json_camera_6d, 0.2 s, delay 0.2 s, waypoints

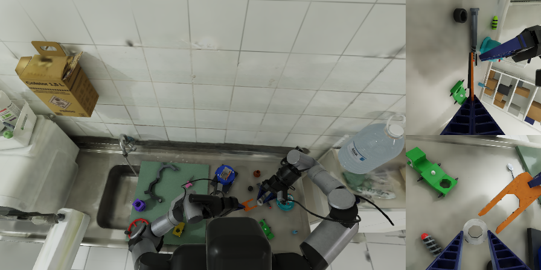R 288 324 1085, -52 78 35, -85 -48 -19, 35. L 189 337 1031, 83 15 54, 51 -60 -62, 3. Camera 1170, -1 -48 -88
{"right": {"position": [0.288, 0.324, 1.085], "rotation": [-0.017, 0.396, -0.918, -0.854, -0.484, -0.193], "gripper": 0.035}, "left": {"position": [0.189, 0.337, 1.031], "rotation": [-0.230, -0.788, 0.571, 0.508, -0.597, -0.621], "gripper": 0.003}}

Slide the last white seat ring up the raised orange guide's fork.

{"right": {"position": [0.279, 0.322, 1.090], "rotation": [-0.034, 0.379, -0.925, -0.831, -0.525, -0.184], "gripper": 0.000}, "left": {"position": [0.189, 0.338, 1.031], "rotation": [-0.228, -0.792, 0.567, 0.512, -0.592, -0.622], "gripper": 0.000}}
